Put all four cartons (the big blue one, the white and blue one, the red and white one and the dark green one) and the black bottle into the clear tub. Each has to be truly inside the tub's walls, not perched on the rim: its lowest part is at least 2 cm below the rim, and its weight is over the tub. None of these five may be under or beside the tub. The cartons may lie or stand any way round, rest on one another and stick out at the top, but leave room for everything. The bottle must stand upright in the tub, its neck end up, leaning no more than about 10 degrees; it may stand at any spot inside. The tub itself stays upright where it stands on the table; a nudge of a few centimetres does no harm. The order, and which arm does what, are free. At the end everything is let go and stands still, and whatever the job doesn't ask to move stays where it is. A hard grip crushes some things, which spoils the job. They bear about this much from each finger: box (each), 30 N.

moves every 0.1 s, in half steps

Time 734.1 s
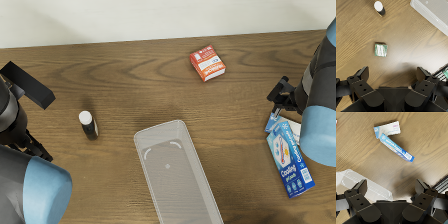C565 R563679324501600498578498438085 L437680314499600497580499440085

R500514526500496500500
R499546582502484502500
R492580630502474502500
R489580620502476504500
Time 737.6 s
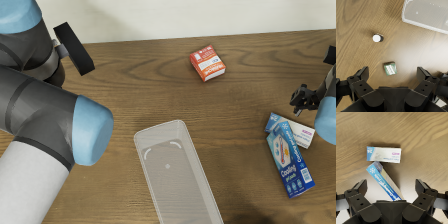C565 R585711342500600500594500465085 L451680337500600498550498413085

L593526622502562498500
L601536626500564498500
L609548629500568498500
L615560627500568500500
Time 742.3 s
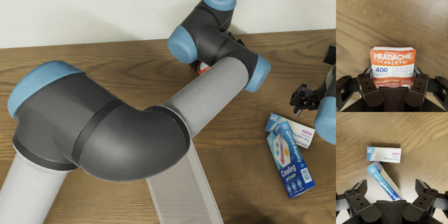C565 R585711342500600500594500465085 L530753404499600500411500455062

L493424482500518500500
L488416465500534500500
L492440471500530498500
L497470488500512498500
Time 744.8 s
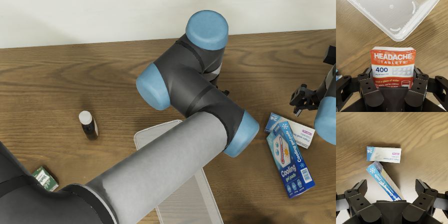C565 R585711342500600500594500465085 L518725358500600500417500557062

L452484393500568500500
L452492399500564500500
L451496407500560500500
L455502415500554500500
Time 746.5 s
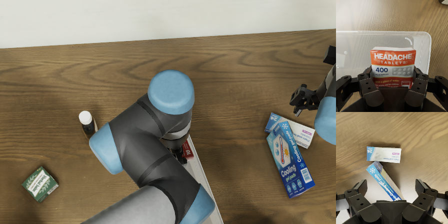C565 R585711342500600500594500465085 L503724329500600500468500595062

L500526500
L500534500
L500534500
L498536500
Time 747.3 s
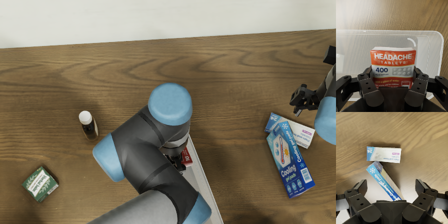C565 R585711342500600500594500465085 L503734329500600500469500595062

L498528500
L500530500
L498536500
L498536500
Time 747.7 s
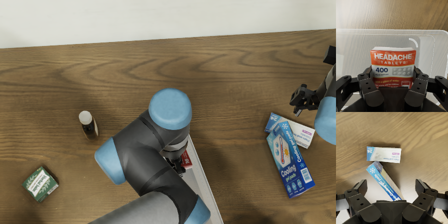C565 R585711342500600500594500465085 L503740329500600500469500595062

L498536500
L498536500
L498536500
L498536500
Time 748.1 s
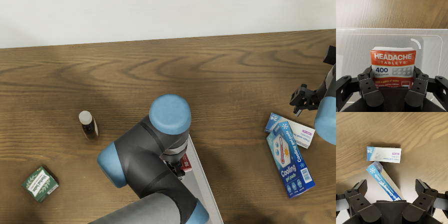C565 R585711342500600500594500465085 L503746329500600500469500595062

L498528500
L498528500
L498530500
L498526500
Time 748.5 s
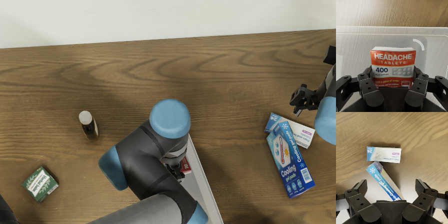C565 R585711342500600500594500465085 L503750329500600500469500595062

L498518500
L498516500
L498514500498498502512
L498510500498498502512
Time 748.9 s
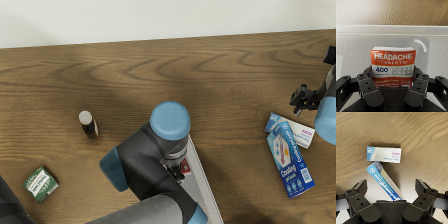C565 R585711342500600500594500465085 L503753329500600500468500595069

L498504500500498500511
hold
hold
hold
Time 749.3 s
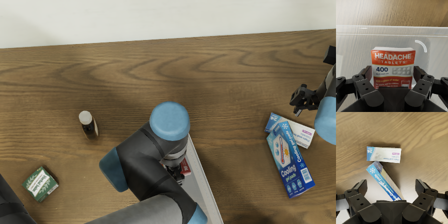C565 R585711342500600500594500465085 L503753329500600500468500595074

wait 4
L500474500
L500450500
L502412502
L502394502
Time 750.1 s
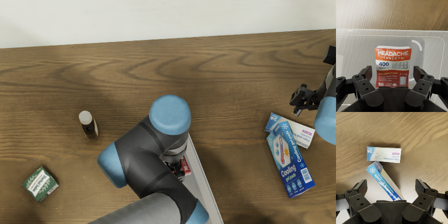C565 R585711342500600500594500465085 L503743329500600500468500595074

L496382502500484500500
L488384499500468500500
L458400495500454500511
L430412490502454498511
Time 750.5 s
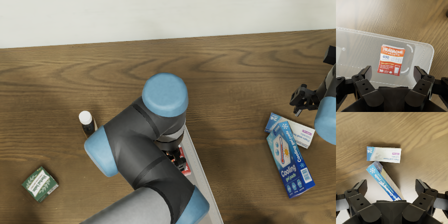C565 R585711342500600500594500465085 L498724328499600499450500586080

L444450493502470498510
L476476497500488498500
hold
hold
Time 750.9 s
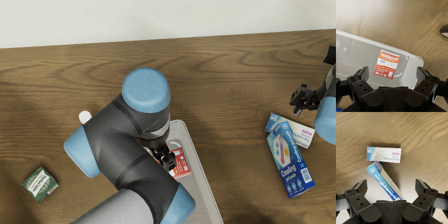C565 R585711342500600500594500465085 L493720327500600500442501581085

hold
L484506505
L439526514500496500500
L374552525500490500500
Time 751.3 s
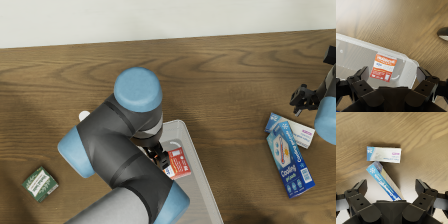C565 R585711342500600500594500465085 L486722329500600500441500581085

L316576521500484500500
L279590505500482500500
L265594476500480500500
L273588448500482502500
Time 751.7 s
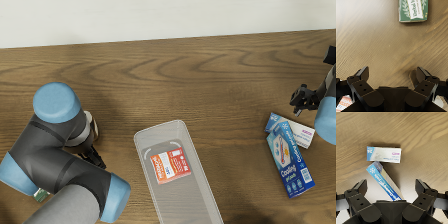C565 R585711342500600500594500465085 L448738329500600500432500573085

L302576430500484502500
L348558429500486500500
L405538446500490500500
L458518473
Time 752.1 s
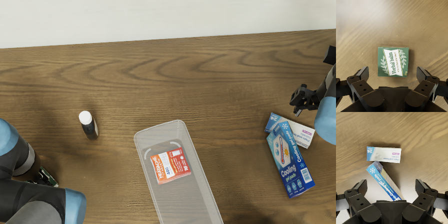C565 R585711342500600500594500465085 L422747318500600501426500567085

L490506491
hold
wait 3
L500512498498502500500
L500524498498504500500
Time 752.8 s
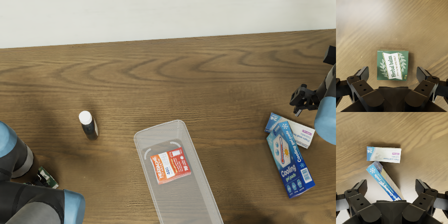C565 R585711342500600500594500465085 L422749318500600500426500568085

L500534500
L500534500500504498500
L500528500
L500522498
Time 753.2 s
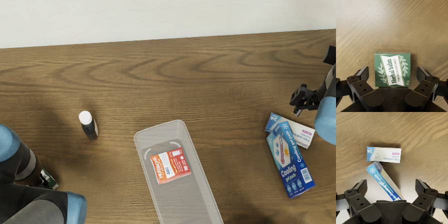C565 R585711342500600500594500465085 L422754318500600500428500569085

L500516498
L500512498500500500472
L500506498500500500472
L500502500500500500474
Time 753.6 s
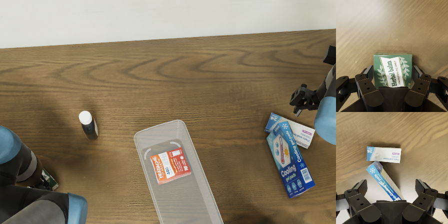C565 R585711342500600500594500465085 L422756318500600500428500569062

L500500500500500500489
hold
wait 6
L504476500
L510454501
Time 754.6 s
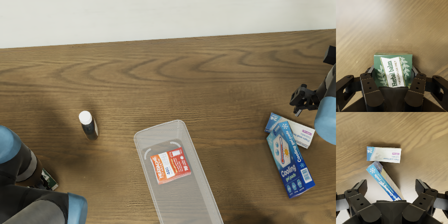C565 R585711342500600500594500465085 L422754317500600500428501569057

L542430507500514500500
L571426512500528500500
L593424518500538500500
L595428518502538500500
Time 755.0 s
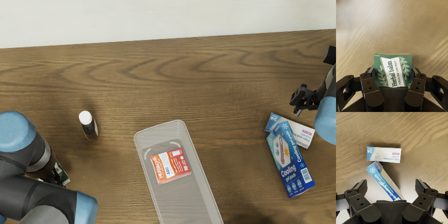C565 R585711342500600500594500465085 L434741319500600499440501580057

L597430518502538500500
L599432518502538500500
L599432518500538500500
L599434518500538500500
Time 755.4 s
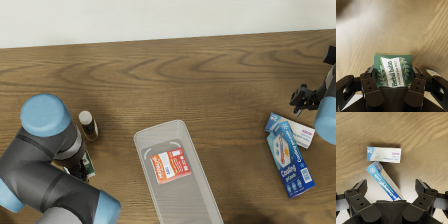C565 R585711342500600500594500465085 L452729322500600499461501592057

L563456512500524500500
L530480508502512498500
L502496502
hold
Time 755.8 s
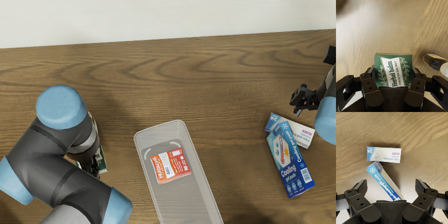C565 R585711342500600500594500465085 L458726323500600500469500595057

hold
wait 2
L523498509
L586494529
L668494544
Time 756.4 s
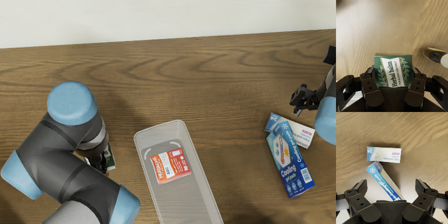C565 R585711342500600500594500465085 L467725326500600500469500595057

L724498543500498502500
L725504523
L668506508
L582504499
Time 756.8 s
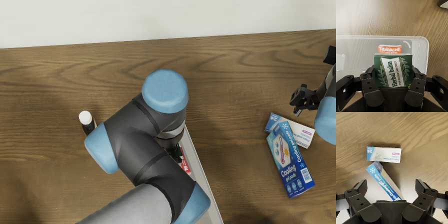C565 R585711342500600500594500465085 L502725330500600500468500595057

L522502499
hold
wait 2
L502514500
L502526500
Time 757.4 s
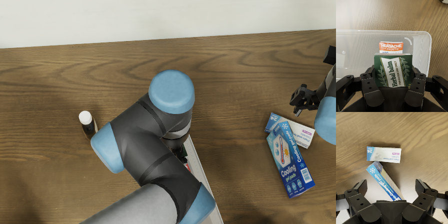C565 R585711342500600500594500465085 L503726330500600500468500595057

L500536500
L498534500
L498536500
L498536500
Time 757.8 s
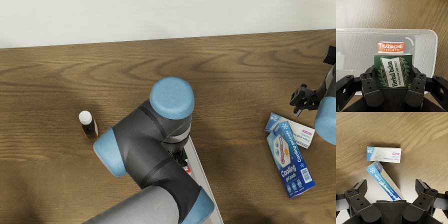C565 R585711342500600500594500465085 L503732330500600500468500595057

L498536498500500500500
L498536498
L498528498
L498528500
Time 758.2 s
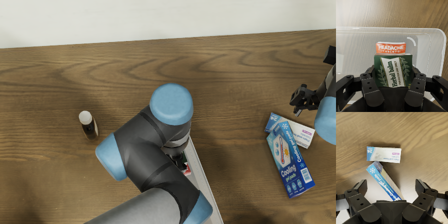C565 R585711342500600500594500465085 L503737330500600500468500595057

L498528500
L498536498
L496536498
L496528498
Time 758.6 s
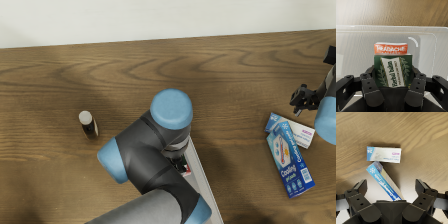C565 R585711342500600500594500465085 L503743330500600500468500595057

L498522498
L498518498
L498514498500500500512
L496508500500500500512
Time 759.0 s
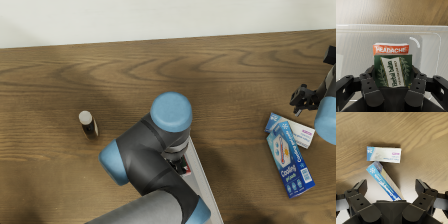C565 R585711342500600500594500465085 L504745330500600500468500595063

L498504500500500500511
L498502498
L498502498
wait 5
L500476500
L500450500
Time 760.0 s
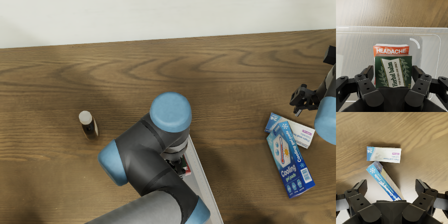C565 R585711342500600500594500465085 L503743330500600500468500595069

L500410502
L502388502
L502416502
L502460502
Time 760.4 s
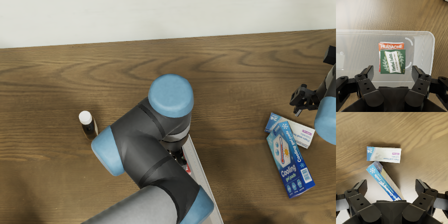C565 R585711342500600500594500465085 L503728330500600500468500595069

L502496502
L502496502
L502496502
L502496502
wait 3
L482494505500496500500
L429482516500484500500
L356464527500468500500
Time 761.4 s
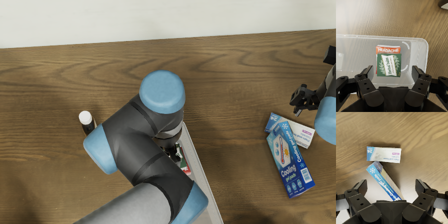C565 R585711342500600500594500465085 L496726332500600500463500593069

L288452523500452500500
L249446503500442500500
L237448470500438500500
L249454441500440500500
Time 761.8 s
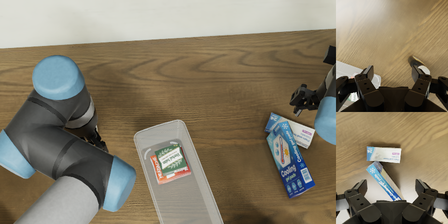C565 R585711342500600500594500465085 L452716331500600501433500574069

L284464423498444500500
L334474424498454500500
L399486444498470500500
L456496471500488500500
